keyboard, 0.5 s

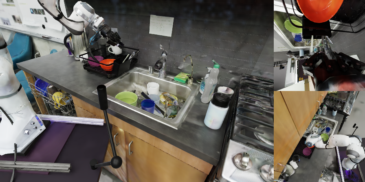R -100 284 991, 74 66 -10, 28 -18 94, 25. Camera 644, 1 54 84, 100 -1 0

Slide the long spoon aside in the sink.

> d1 r36 s122 i2 e22 j12
